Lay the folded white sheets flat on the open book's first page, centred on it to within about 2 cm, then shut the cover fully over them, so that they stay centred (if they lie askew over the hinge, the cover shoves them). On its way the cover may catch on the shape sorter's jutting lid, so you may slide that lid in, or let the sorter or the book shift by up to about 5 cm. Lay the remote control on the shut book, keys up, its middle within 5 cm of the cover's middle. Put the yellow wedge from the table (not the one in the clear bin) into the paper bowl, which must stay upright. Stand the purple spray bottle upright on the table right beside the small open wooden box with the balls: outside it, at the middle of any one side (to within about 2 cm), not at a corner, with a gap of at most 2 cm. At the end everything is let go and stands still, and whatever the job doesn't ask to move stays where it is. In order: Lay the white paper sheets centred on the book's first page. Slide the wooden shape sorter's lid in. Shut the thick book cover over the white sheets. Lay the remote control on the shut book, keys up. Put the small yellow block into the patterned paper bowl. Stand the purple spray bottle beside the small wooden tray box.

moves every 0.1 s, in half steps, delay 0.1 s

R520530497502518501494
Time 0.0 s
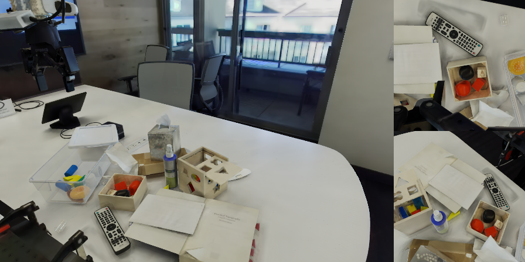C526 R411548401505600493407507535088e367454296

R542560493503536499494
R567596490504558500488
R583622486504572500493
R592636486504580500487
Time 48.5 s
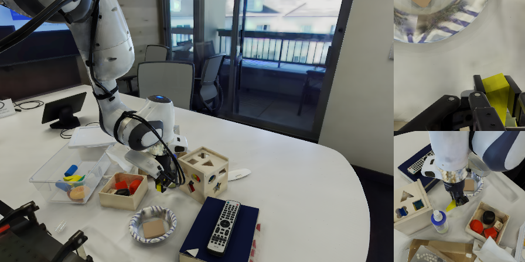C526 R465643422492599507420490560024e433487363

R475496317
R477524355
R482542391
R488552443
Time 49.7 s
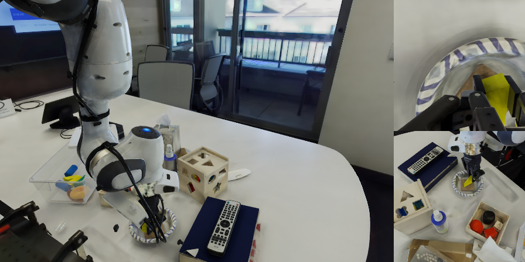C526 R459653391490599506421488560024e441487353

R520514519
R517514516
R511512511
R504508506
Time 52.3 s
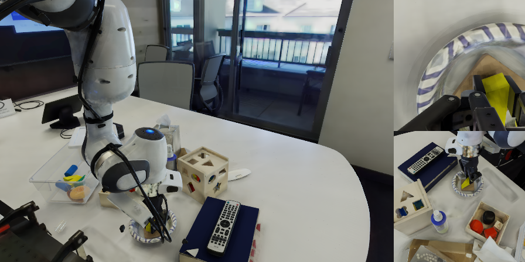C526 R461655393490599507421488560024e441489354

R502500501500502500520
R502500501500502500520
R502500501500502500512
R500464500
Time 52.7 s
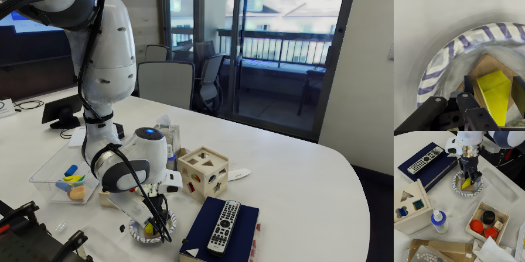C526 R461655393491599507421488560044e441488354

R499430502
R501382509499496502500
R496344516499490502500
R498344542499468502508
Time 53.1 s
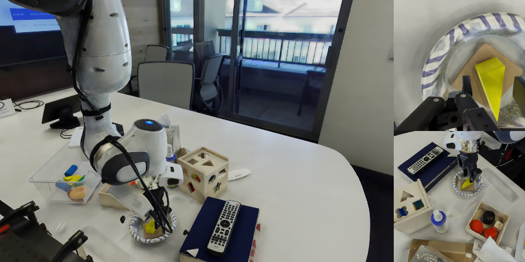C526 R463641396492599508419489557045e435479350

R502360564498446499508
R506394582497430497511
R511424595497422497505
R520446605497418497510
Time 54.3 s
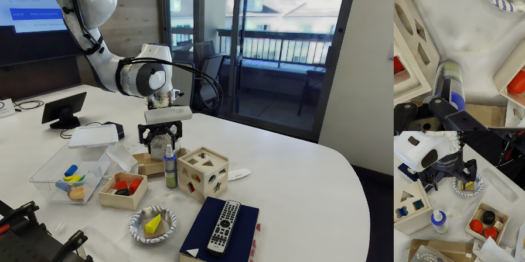C526 R468608438499600501411499455083e426473354

R535488626499418497505
R529520594498442499505
R524548564498464504500
R521554534498480506500
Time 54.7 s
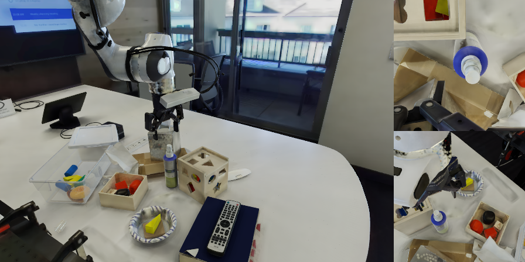C526 R470606453502600501430502428088e429478359

R518546518498488506500
R519530512498492504500
R517516511
R516510509
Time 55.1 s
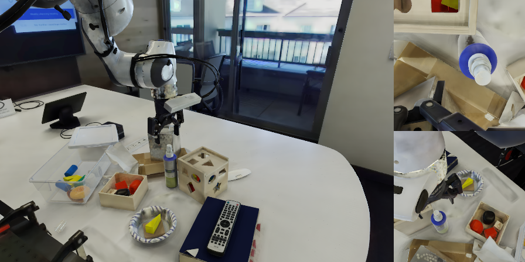C526 R471610453500600501432501427088e431482361

R516510509
R512512507
R509512506
R503510503
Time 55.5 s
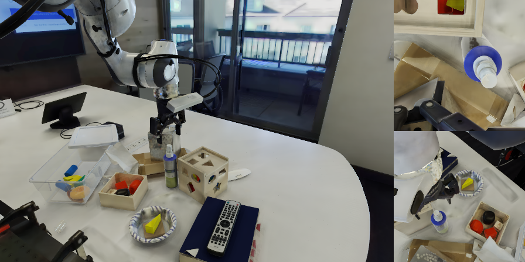C526 R473611454500600500433500425088e432483361

R500504500
hold
R498494499
R498494499
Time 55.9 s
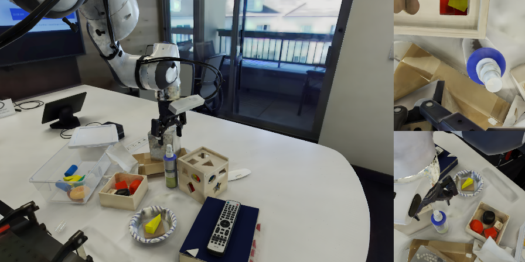C526 R473612455500600500433500425088e432485362

R496494498
R497496497
R498496495
R500498496
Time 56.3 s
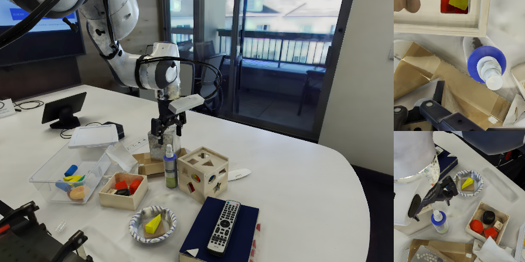C526 R473611455499600500433500425088e432485362

R500498496
R498498495
R497498497
R497498497
R497498497
R497498497
R498498495
R498498495
R499498497
hold
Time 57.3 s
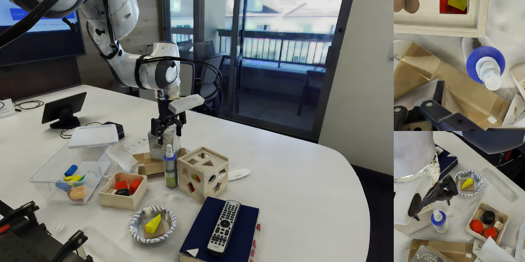C526 R473611455499600500434500425088e432484361

hold
hold
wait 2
R496526498
R493552497
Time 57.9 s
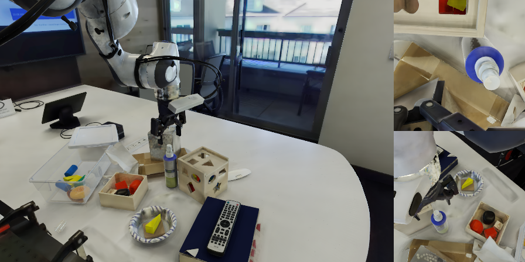C526 R473611454499600500434499425088e433484361

R494580500
R500600506
R502600516
R504590521
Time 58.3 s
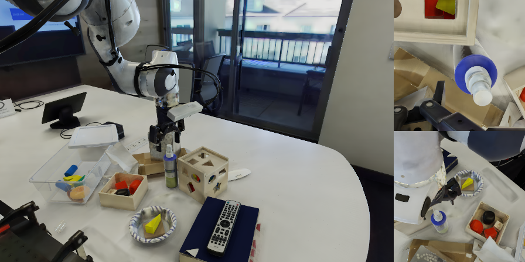C526 R471621451499600498434497425088e434487362

R507566526
R510548530504504495500
R513532531504504495500
R513524531504502495500
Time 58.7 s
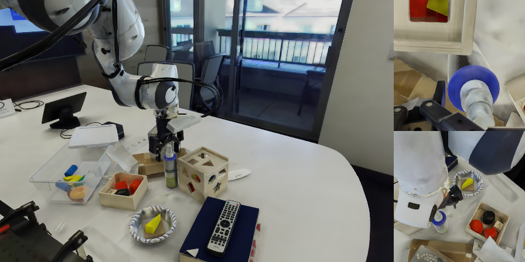C526 R470627450498600498434497425088e435491364

R512520529504502495500
R513520527503502497500
R513522527503504497460
R513522527503504497460
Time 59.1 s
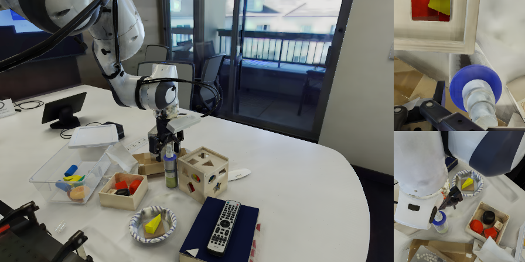C526 R471627452499600498434498425079e435492365

R510522523503502497460
R506518517503502499460
R503510510503500499460
R503502503503500499460
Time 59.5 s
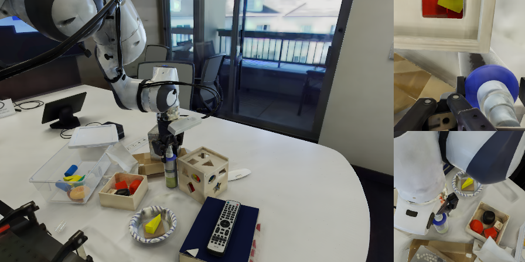C526 R472630454500600499434499425050e436494367

R503500499500500500460
R501500498500500500460
R501500498500500500460
R495470491500504500490
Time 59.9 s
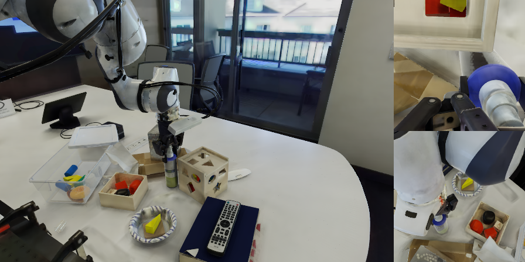C526 R472630454500600499433499425049e435494367

R488442487500508500490
R476434469500532500490
R461430447500556500490
R445440428499572502490
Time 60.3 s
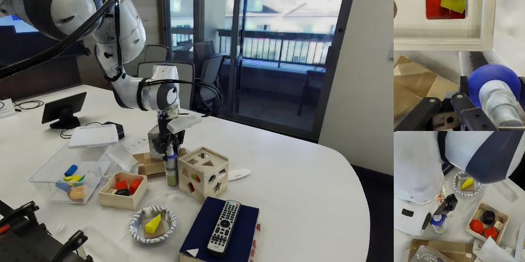C526 R471627454500600501425501434049e434491366

R438452414499580502490
R435462409497582501490
R435464409497584501490
R435464409497586501490
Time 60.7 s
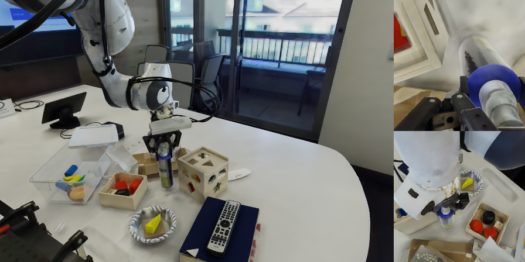C526 R465625446500600501405500469049e430484364

R437464412497586501490
R436476418497578501490
R437490427498568499490
R446502446498546499490
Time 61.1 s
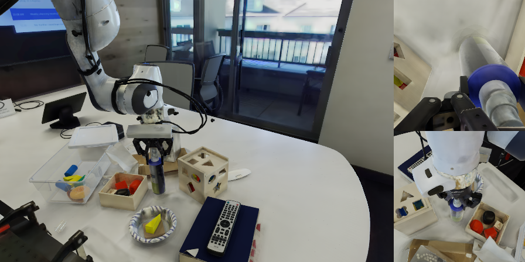C526 R459626438500600500400500509049e424478363

R456508460499526502490
R468506472499514502490
R479504478499508502490
R485502483
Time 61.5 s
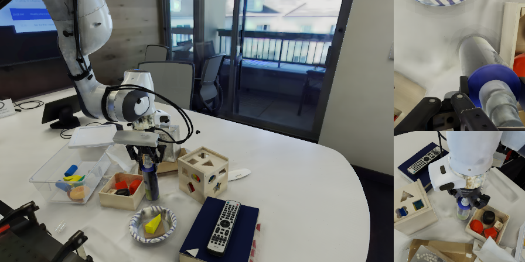C526 R455629434501600500402501519049e422478365

R486502486
R486498488
R486494488
R486494488
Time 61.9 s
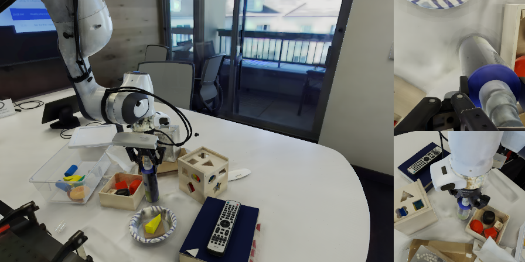C526 R454630434501600500402501520049e422478365

R486494488
R486494488
R486494488
R486494488
R486494488
R487494488
R491494490
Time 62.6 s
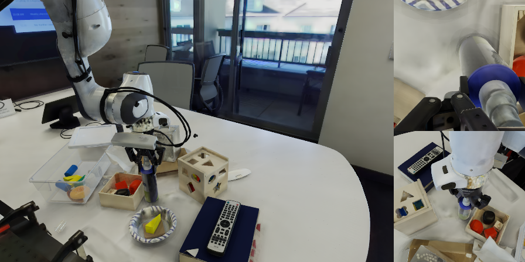C526 R453630434500600500402500521049e422478365

R496494494
R501494498
R504494500
R506494502
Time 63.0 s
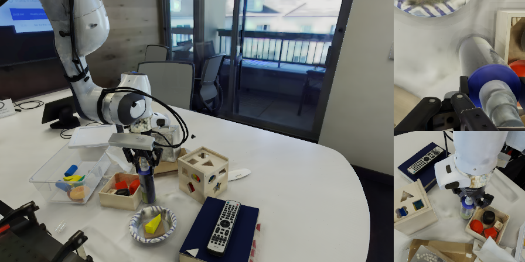C526 R452630432500600500402500521049e421477365

R507494503
R507494503
R506494502
R504496502
hold
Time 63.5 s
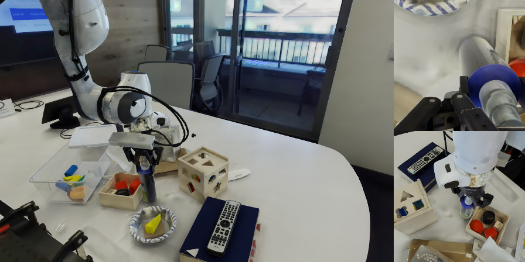C526 R452629433500600500402500521049e421477364

hold
hold
hold
R503502499499500502539
R503502499499500502539
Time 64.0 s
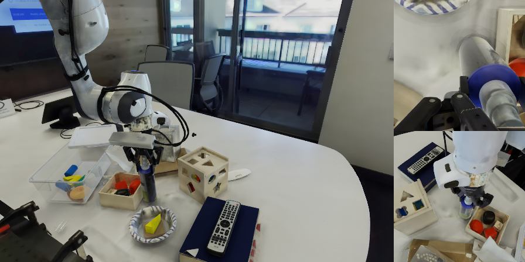C526 R452629433500600500402500521049e421476364

R502500501500500500539
R502500501500500500531
R499466502500500500521
R497430501500500500512
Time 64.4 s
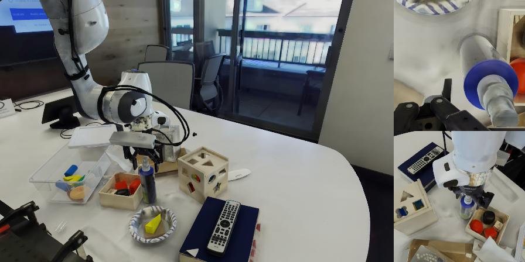C526 R453627433500600500402500521087e420474362

R496382494
R492346482
R486342460
R480354438
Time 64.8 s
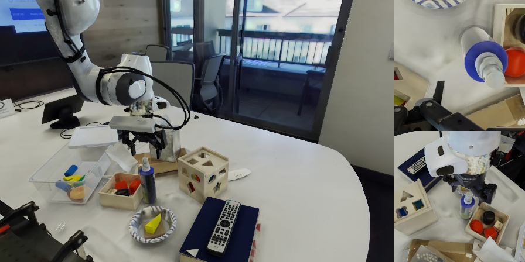C526 R454607433500600500402500521088e413466354

R478388433
R478418437
R481456456
R485482472
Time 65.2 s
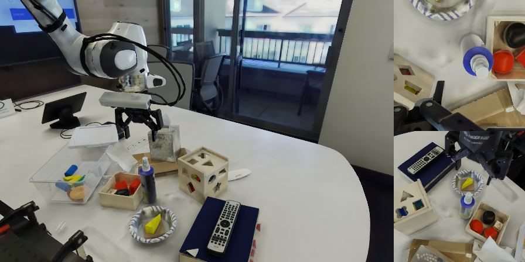C526 R452594426500600500402500521088e406458346

R489498485
R493504491
R495506496
R499502497
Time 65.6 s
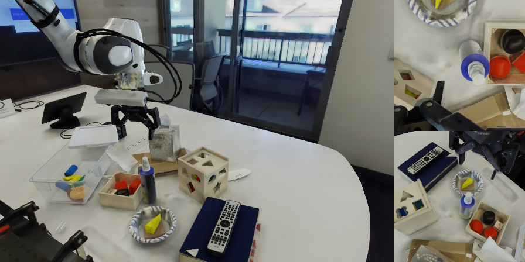C526 R451594424500600499402500520088e403457344

hold
R501498503
R502498505
R502500505
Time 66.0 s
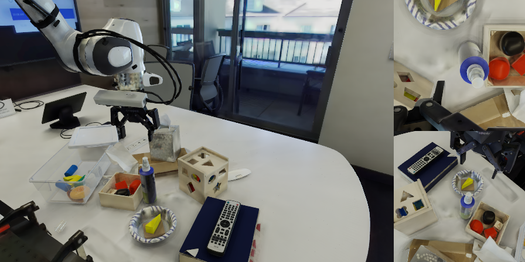C526 R451594424500600499402500521088e403457344

R500500504
R501502503
hold
hold
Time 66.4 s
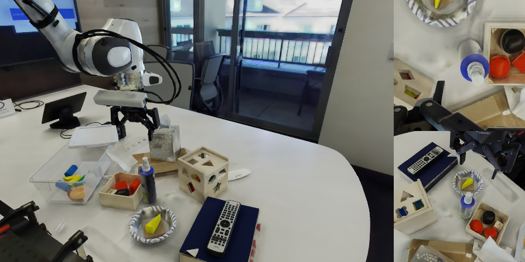C526 R451594424500600500402500520088e403457344

hold
hold
hold
hold
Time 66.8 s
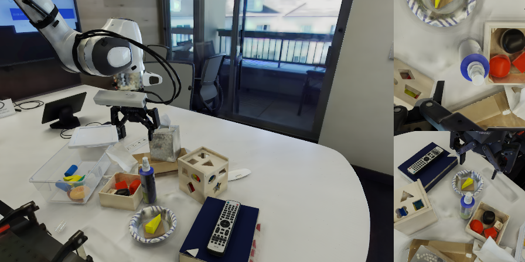C526 R451594424500600500402500520088e403457344

hold
hold
hold
hold
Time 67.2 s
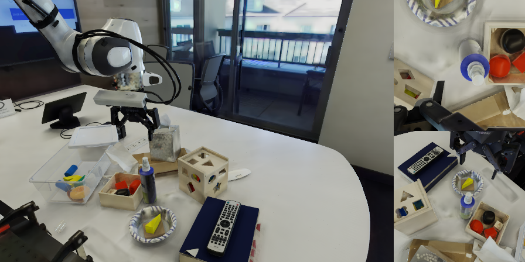C526 R451594424500600500402500520088e403457344

hold
hold
hold
hold
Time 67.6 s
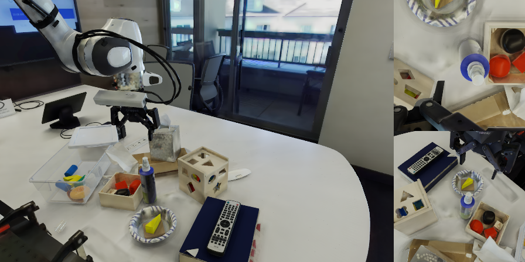C526 R451594424500600500402500520088e403457344

done
